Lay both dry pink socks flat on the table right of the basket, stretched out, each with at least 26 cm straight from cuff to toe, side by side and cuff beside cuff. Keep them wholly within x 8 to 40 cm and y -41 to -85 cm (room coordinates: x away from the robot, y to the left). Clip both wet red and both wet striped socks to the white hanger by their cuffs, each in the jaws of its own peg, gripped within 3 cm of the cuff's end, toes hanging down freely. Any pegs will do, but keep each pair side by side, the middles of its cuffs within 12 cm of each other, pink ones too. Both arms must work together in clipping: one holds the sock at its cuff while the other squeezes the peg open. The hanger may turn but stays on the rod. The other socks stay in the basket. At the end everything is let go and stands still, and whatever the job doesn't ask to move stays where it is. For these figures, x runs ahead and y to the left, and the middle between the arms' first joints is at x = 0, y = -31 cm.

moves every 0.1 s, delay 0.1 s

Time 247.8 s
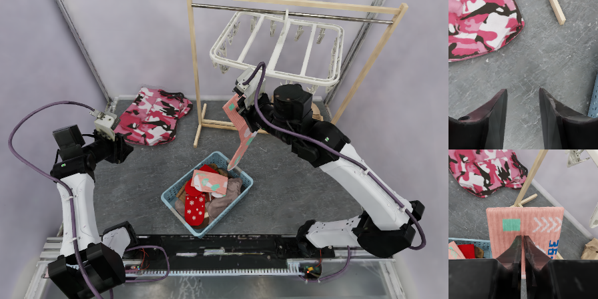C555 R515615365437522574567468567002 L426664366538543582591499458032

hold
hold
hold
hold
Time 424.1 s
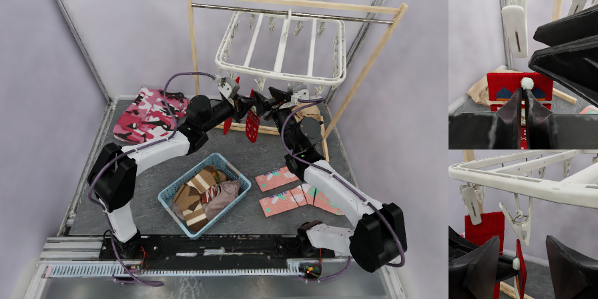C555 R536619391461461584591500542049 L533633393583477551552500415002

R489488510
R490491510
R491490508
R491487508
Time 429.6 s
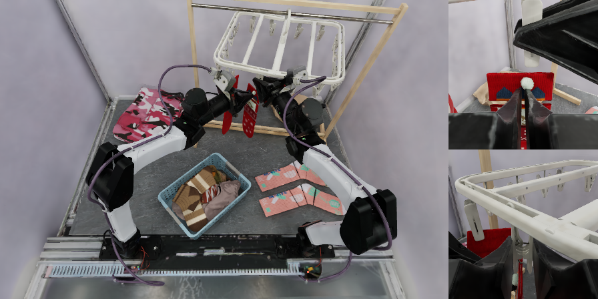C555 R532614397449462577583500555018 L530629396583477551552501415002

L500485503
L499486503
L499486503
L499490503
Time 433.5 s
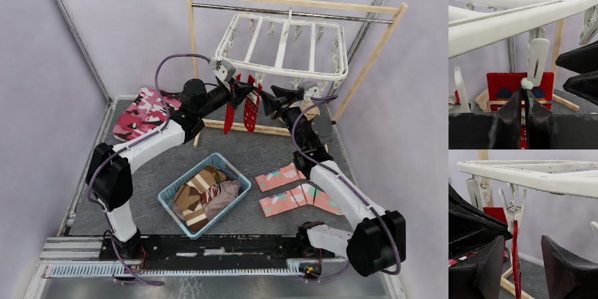C555 R539618389452460578585499552039 L530622397583476550552500415002

R498508496498497500500 L500504501
R499504497 L500504500
R499502498 L500504500
L500504500
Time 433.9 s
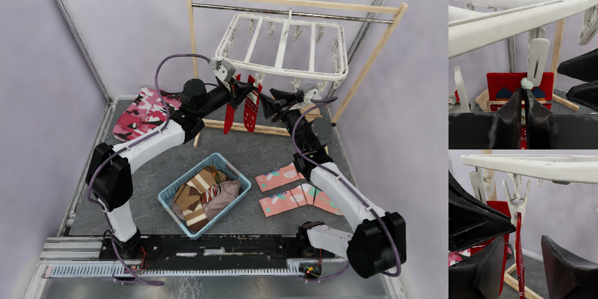C555 R538620388450461577584500555039 L530622397583476550552500415002

L501504500
L500504500
L500503500
L501503500
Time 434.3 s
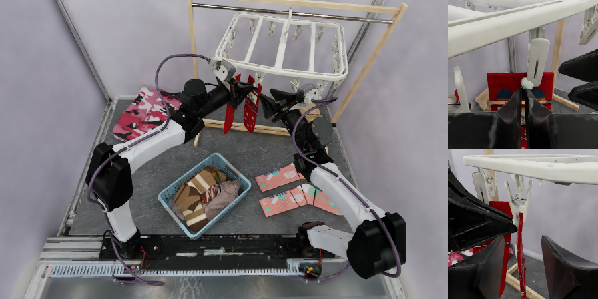C555 R538620387449461577584500555039 L530622397583476551552500415002

hold
hold
hold
R506505493 L500500500500500500515
R511509485 L500500500500500500515
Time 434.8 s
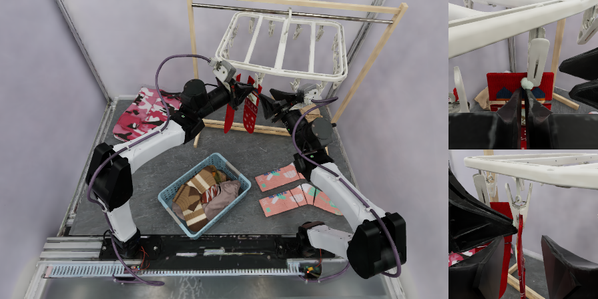C555 R538620387449462577584500555039 L530622397583477551552500415004

R520512477500502500500 L500500500500500500513
R524509472501503500500
R531508474501506500506 L494500494
R535512479499509499506 L488500488
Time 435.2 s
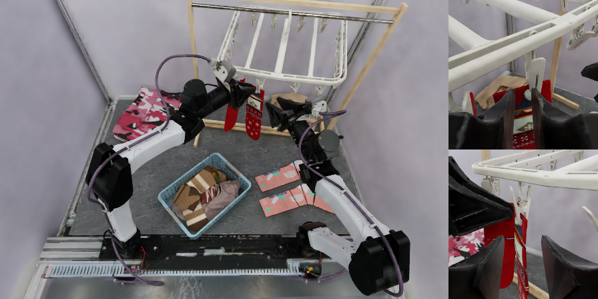C555 R546622379453459578586499551041 L530623397583477551552500415016

R529515489496508499500 L486498487
R530518492495509499505 L480485477503500498500
R531521492494510499505 L477472469506500496500
R529522494494509499500 L478470469506500496500
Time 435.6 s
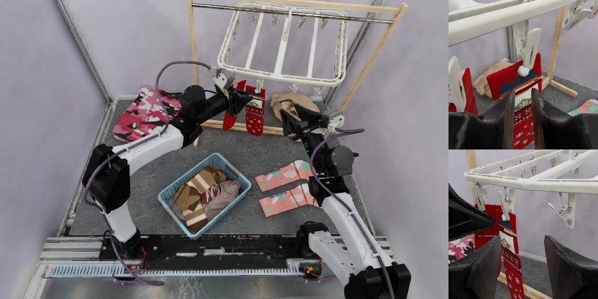C555 R557623373462456582591498541049 L526630394584483552553498415016

R517519498493506499500 L479471463506500496500
R504512501494501500500 L481476459505500497500
R498511505494499500500 L485484464503500498500
R497512506494499500500 L484493465501499502500
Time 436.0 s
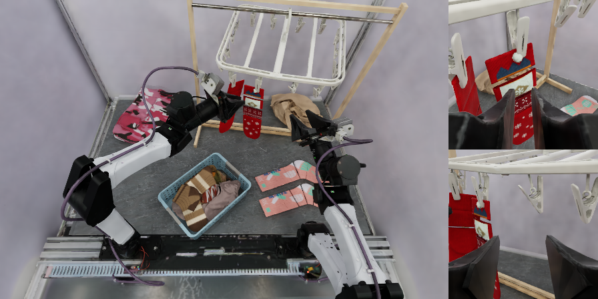C555 R562625371468457584594498535049 L520627384583481553553498415016

R497510505495499500500 L483502466498498506500
R497510505495499500500 L483514469495498509500
R497509505496499500500 L482523471492497513500
R498506503497499500500 L481527474491496515500
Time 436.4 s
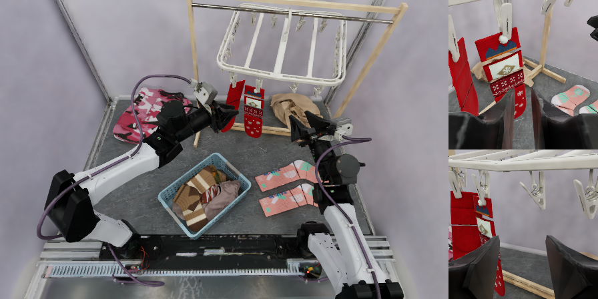C555 R562627372468460586594499535049 L515629376583488554555497416016

R498502501 L484529479491496515500
R498499499 L482535479490496517500
R499497498 L481537478489496518500
R499497498 L483534480490497517500
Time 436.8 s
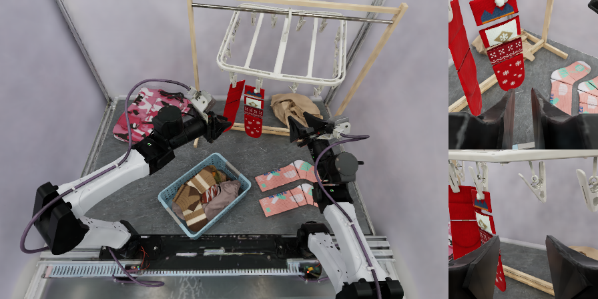C555 R562628372467462586593500536049 L510638370581505558558497419016

R500496498 L482535476489496516500
R500496499 L481535475488494516500
R500496499 L484530477490495513500
R501497499 L483529476488491512500
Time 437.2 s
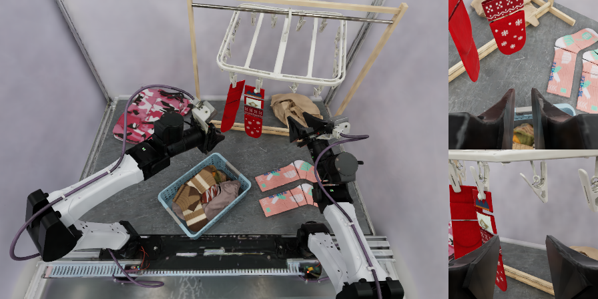C555 R562628372467462586593500536049 L505648364576524560562497422016

R500497499 L482530476486487511500
R500497499 L483531473483483509500
R501497499 L483531472481480507500
R501497499 L481529474481477505500
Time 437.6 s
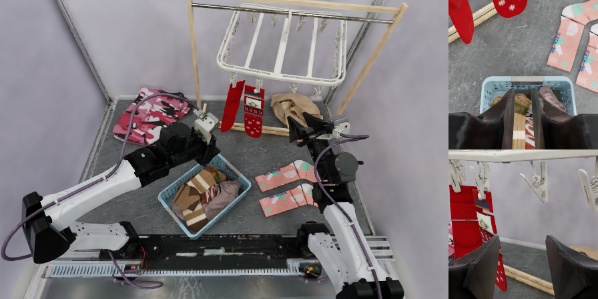C555 R562628372467462586593500536049 L502657357566541563571495429016

R500497499 L481528475481475504500
R501497499 L481525476482474503505
R501498499 L482523477482473503505
R500498499 L483521478483473503505
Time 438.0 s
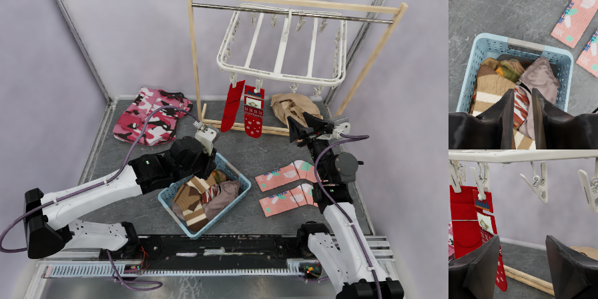C555 R562628372467461586593500536049 L498667348550557566584489447021

R500498500 L484519478483473502500
L484516478484473501500
L484516477484473501500
L485516477484473502500
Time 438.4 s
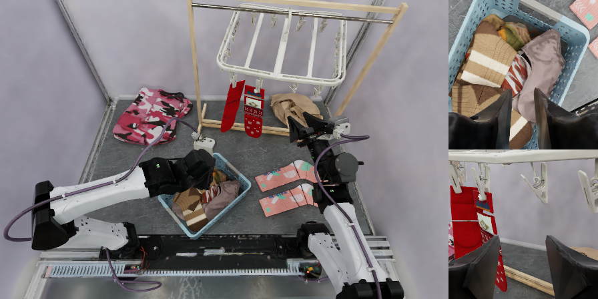C555 R562628372467461586593500536049 L494676341531570564594486469022

L485517476484473502500
L485517475484473503500
L484517474484473503500
L484516474484473503506
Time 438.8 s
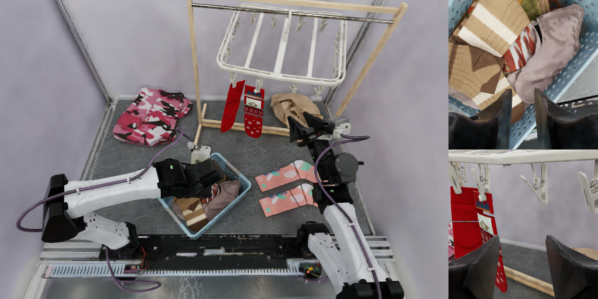C555 R562628372467461586593500536049 L491684334514582556599488493022

L485517473484474503506
L489510479488481502500
L491508478488483501500
L493507479489485501500
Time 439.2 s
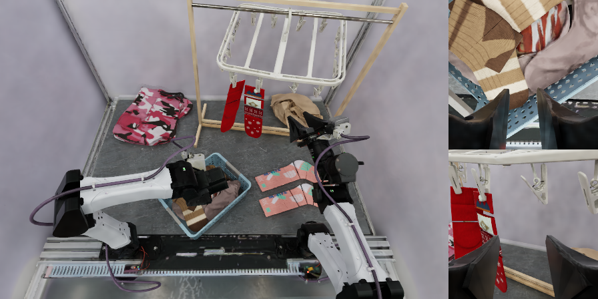C555 R562628372467461586593500536049 L488690329499588547599493515028

L493507479488485501500
L494504483491489501500
L494503484492490501500
L494502485493492501500
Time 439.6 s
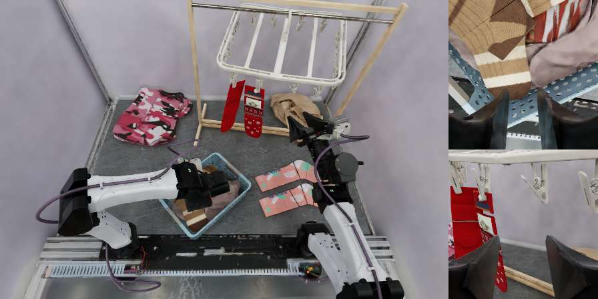C555 R562628372467461586593500536049 L487693326495592540596494527028

L494503485492492502500
L493504485492493503500
L492505485492493504500
L492505485492494504500
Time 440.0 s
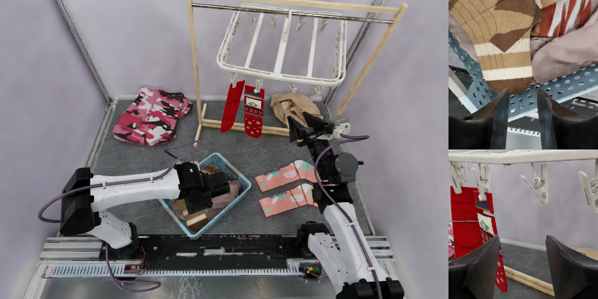C555 R562628372467461586593500536049 L487694324492594534594495534028

L491504486493494504500
L491502488494496504500
L491501490496497504500
L491500491496498504500
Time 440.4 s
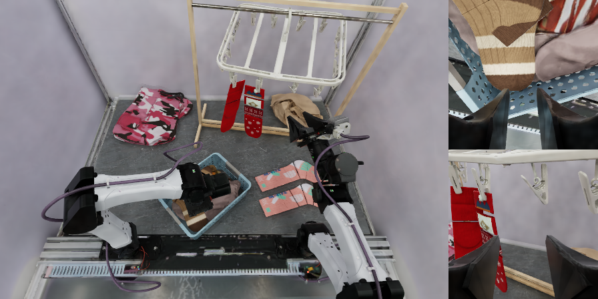C555 R562628372467461586593500536049 L487696322491595531592497538028

L491500492497499504500
L491500492497500504500
L491499492497500504500
L492499493497500503500
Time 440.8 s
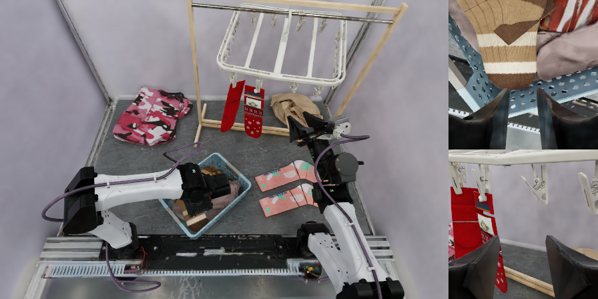C555 R562628372467461586593500536049 L486696321489595530592498539028

L494499495498500502500
L497499498
hold
hold
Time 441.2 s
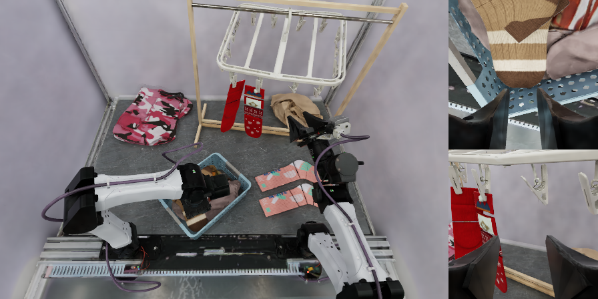C555 R562628372467461586593500536049 L484696320487595528592501539028

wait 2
L500502500498500498500
L500505500496500497500
L500507500495500497500
L500508500495501496500
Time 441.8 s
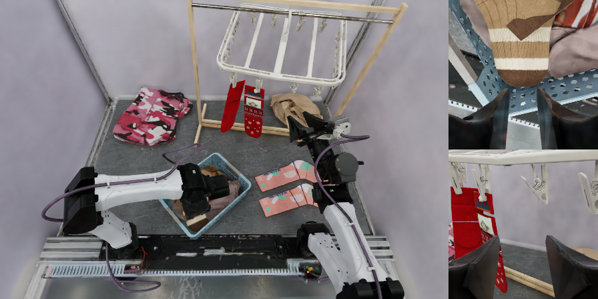C555 R562628372467461586593500536049 L484697319487596525592503540028

L501508501494501495500
L501508501495502495500
L502507502494502494500
L502508501494502494500
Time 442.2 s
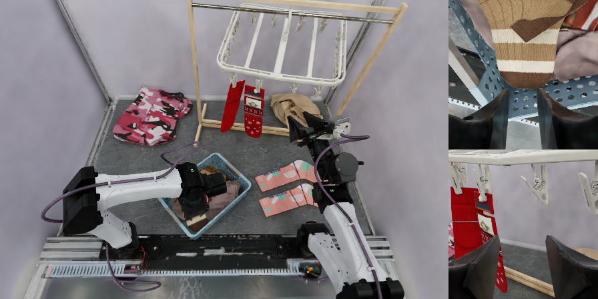C555 R562628372467461586593500536049 L483700319488598519591503541028

L503507501494502494500
L502508501494503494500
L503508501494503494500
L502507502494503494500
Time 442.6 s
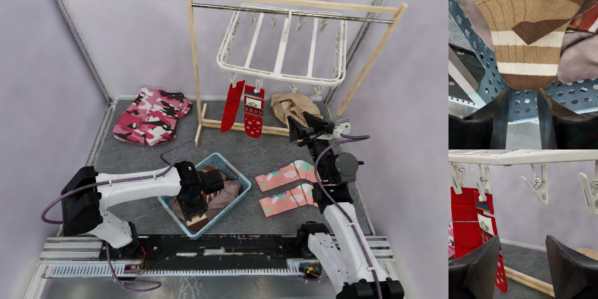C555 R562628372467461586593500536049 L483702318491599512591503541028

L503507502495503494500
L503508502496503494500
L503508501497503495500
L503508502498502496500
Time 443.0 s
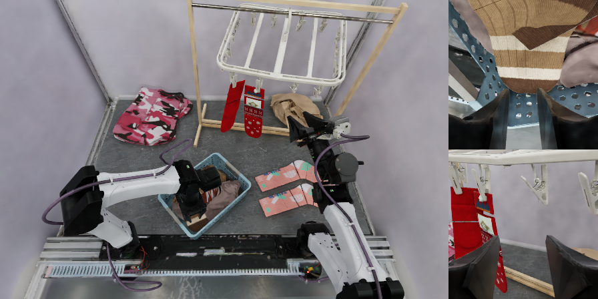C555 R562628372467461586593500536049 L482705318493600507591503540028

L504508503499502496500
L504508503500502497500
L503510503500502497500
L503510504
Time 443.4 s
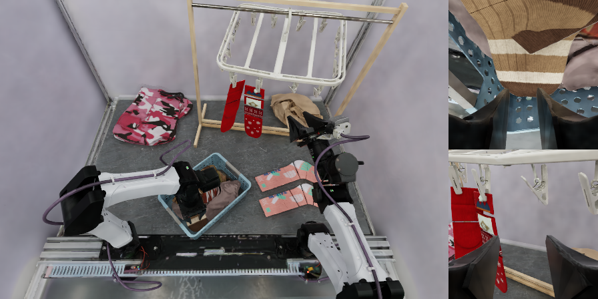C555 R562628372467461586593500536049 L482706318495600506592502540028

L503511504
L503511504
L503512504
L502512504
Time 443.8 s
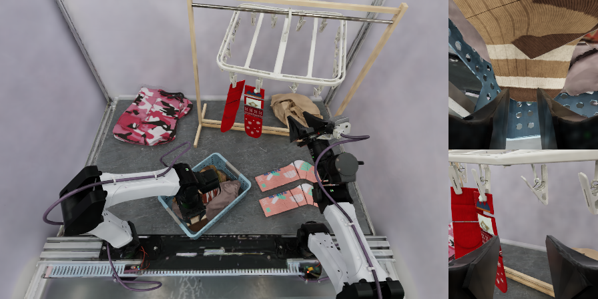C555 R562628372467461586593500536049 L482708318495600506592502540028

L502512504
L502512504
L502513504
L500500500500500500500
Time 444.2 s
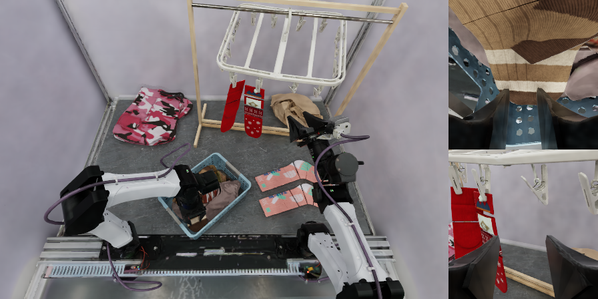C555 R562628372467461586593500536049 L482710318496600506592501540028

L500500500
hold
L501500502
L500502502
L499503501
L499503501500500499495
L499503500500500499495
L499503500500500500490
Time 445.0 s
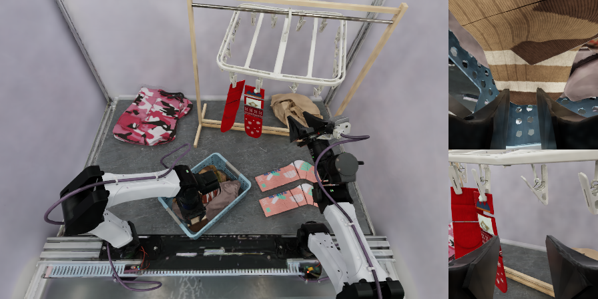C555 R562628372467461586593500536049 L483710318497600506592501540024

L498503499500500500490
L497503499500500501490
L496503499500500501492
L495503499500500502493
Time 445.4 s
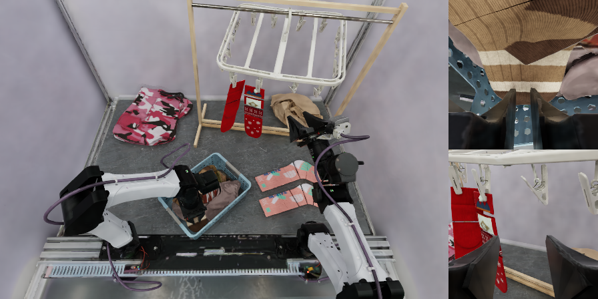C555 R562628372467461586593500536049 L483710318498600506592499540012

L495503498499500502495
L495503498499500502495
L495503498499500502495
L495502498
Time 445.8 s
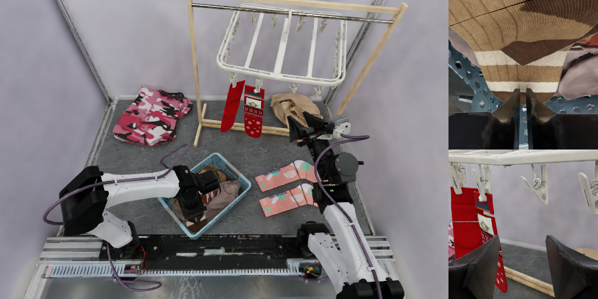C555 R562628372467461586593500536049 L484710318499600507592498540005

L495502498
L495502498499500503505
L495502498
L495502498
L495502498
L495502498
L495502498
L495502498
L496502499
L496502499
L496502499
L496491500500501502500
L496481500501502502500
L496461504506508504500
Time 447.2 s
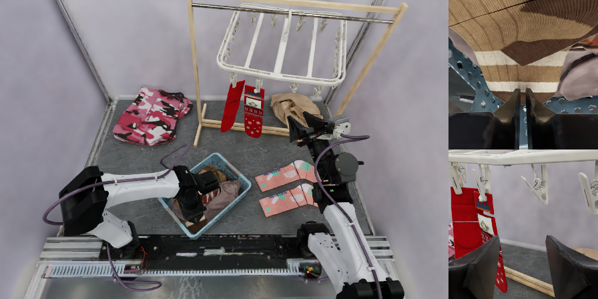C555 R562628372467461586593500536049 L482710317497600506592501540005

L499443509511515504500
L505427515516520502500
L508421518519524500500
L505422521520524499500
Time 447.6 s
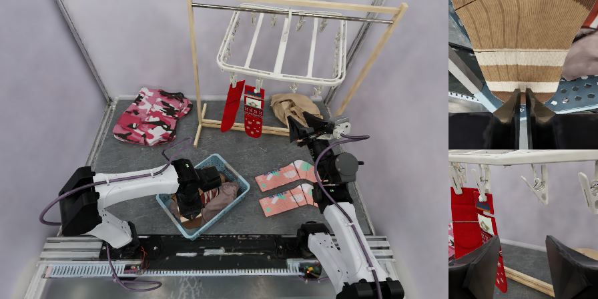C555 R562628372467461586593500536049 L480698318490599512595506530005

L502423523521525499500
L501424527522525497500
L501423530522525495500
L502423533523525493500
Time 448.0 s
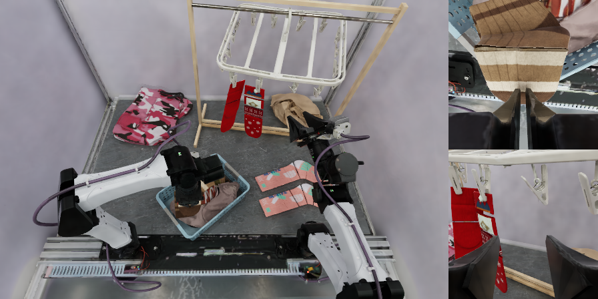C555 R562628372467461586593500536049 L480676324494595531600504507005

L502422535523526492500
L502422537523526491500
L501421539523525491500
L494432541521522491500
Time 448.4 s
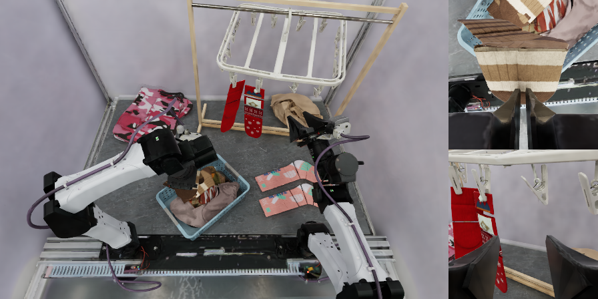C555 R562628372467461586593500536049 L479658331505590544599502484005

L488443541518520492500
L482454541516517493500
L482462539512516492500
L484467538511515490500
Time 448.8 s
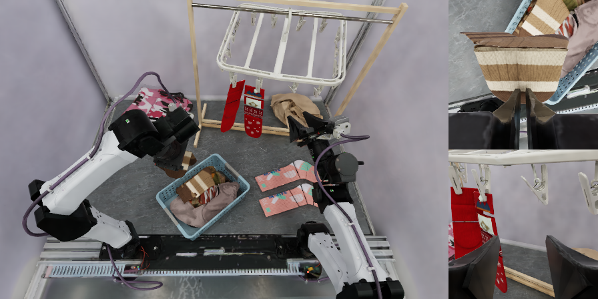C555 R562628372467461586593500536049 L469649342508587549596506474005

L483472538510514489500
L494473531511512489500
L494475532512512489500
L493476535512513490500
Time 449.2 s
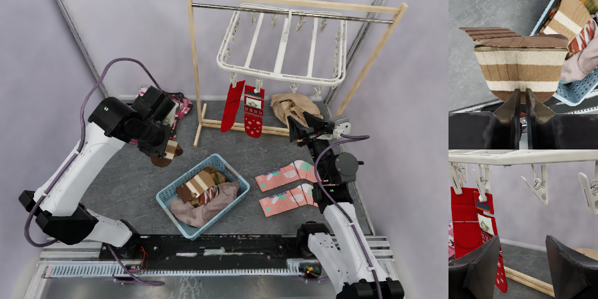C555 R562628372467461586593500536049 L460649348510589545595505469005

L486476541513511490500
L490476538514509491500
L493476540514511492500
L491476543514512493500
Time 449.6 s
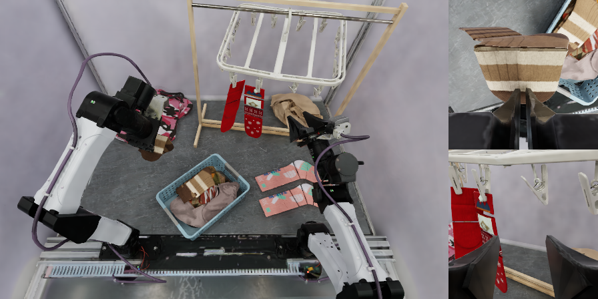C555 R562628372467461586593500536049 L451649354512590542594503467005

L483476549515511493500
L487475543516510494500
L487475542516511494500
L486474544517511494500
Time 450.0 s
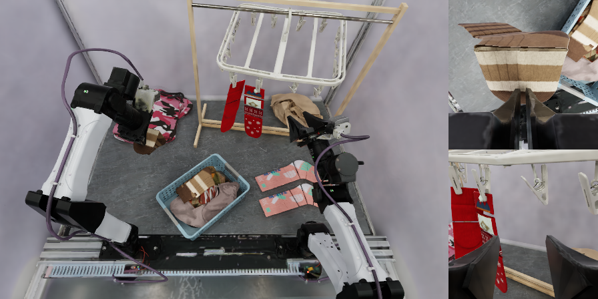C555 R562628372467461586593500536049 L443650361514591539594501465005

L479475549516510494500
L483478542515508496500
L484483540514506493500
L484488539513503490500
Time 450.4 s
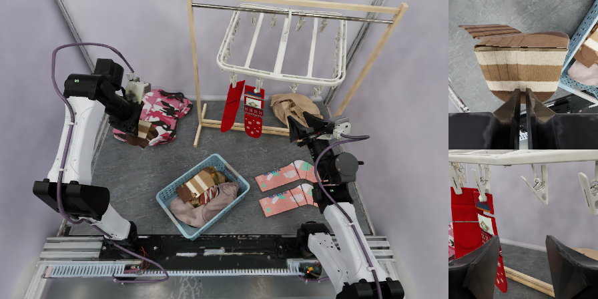C555 R562628372467461586593500536049 L435651369517591538593498463005

L481488540513501487500
L479493543512496484500
L483497543511494482500
L486499542511492479500
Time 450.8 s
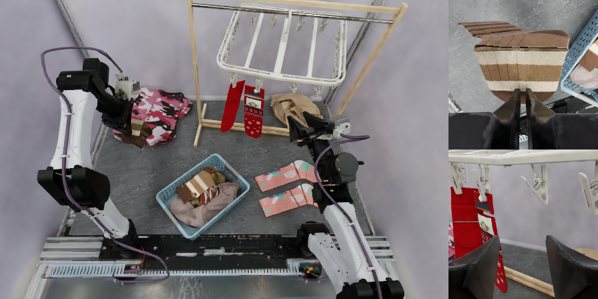C555 R562627372467461586593500536049 L427656375525591533595484472005

L486501543511489478500
L486502543511487477500
L486505543510486477500
L487505542510487478500
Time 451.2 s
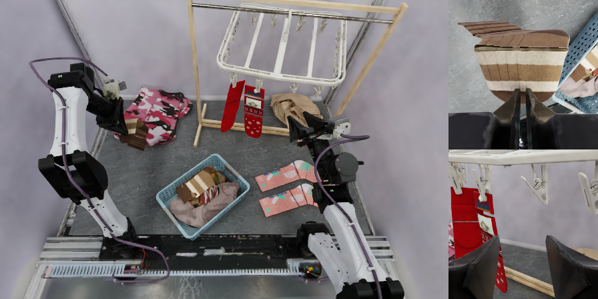C555 R562627372467461586593500536049 L421663380536587533593466488005

L488502540510488481500
L491498537511490484500
L495491532513494489500
L496489530513495491500
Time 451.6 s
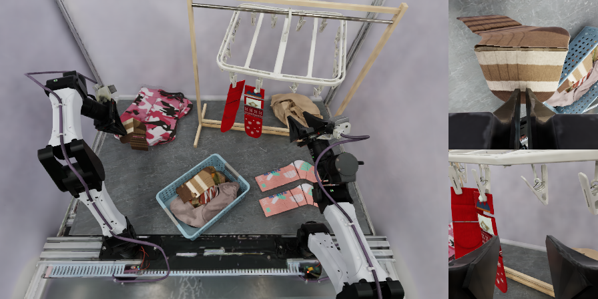C555 R562627372467461586593500536049 L418669385545583533588452503005

L495489529513496492500
L494490529513495492500
L492491529513495493500
L492490528513496493500
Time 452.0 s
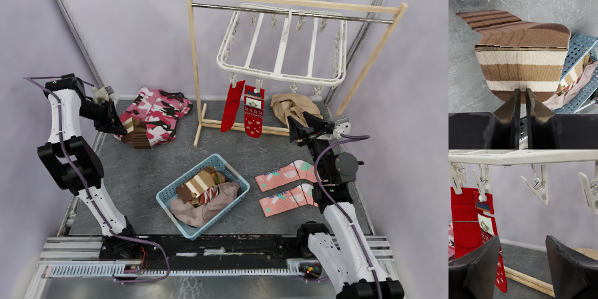C555 R562627372467461586593500536049 L417671387548581534584447509005

L493489527513496494500
L493490527513496494500
L494488526513497495500
L495486524514498497500
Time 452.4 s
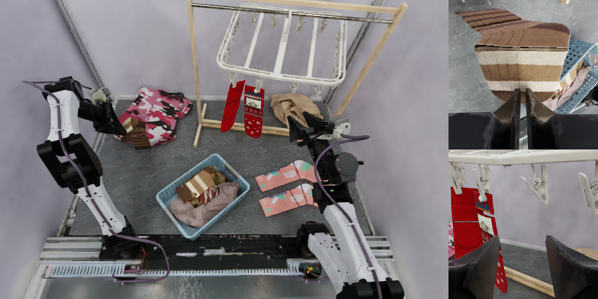C555 R562627372467461586593500536049 L415673388550579534581443513005

L497485523514500498500
L497484522515500499500
L497483522515500499500
L497484522515500499500
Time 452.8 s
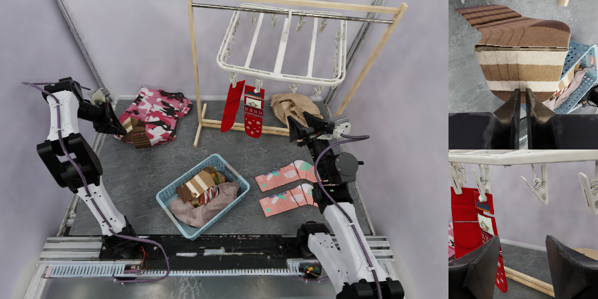C555 R562627372467461586593500536049 L415673389551578535580441514005

L497484520513500500500
L497486516511500500500
L497488512509501501500
L497490509507501502500
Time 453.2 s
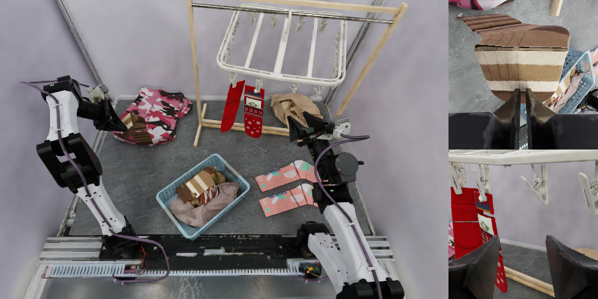C555 R562627372467461586593500536049 L415671392553575541579439510005

L497493505504500502500
L499496502
L500499499
L500500498
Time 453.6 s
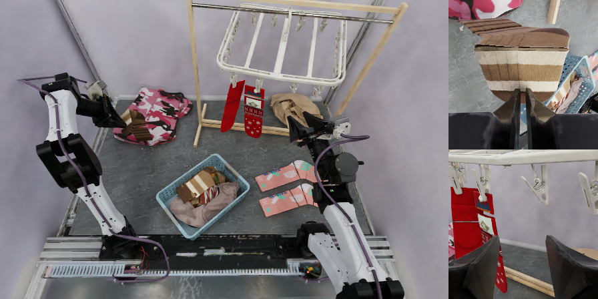C555 R562627372467461586593500536049 L415669395552573545579439507005

L500500498
L500500498
L500500498
L500500498
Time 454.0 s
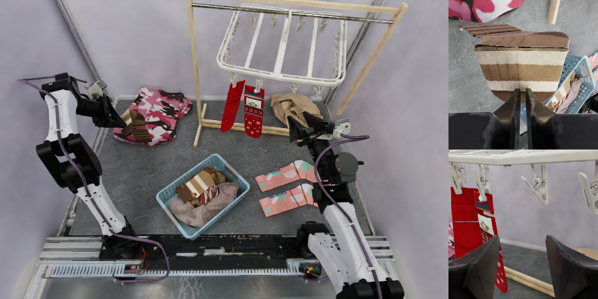C555 R562627372467461586593500536049 L415669395552573545579439507005

L500500498
L500500498
L500500498
hold
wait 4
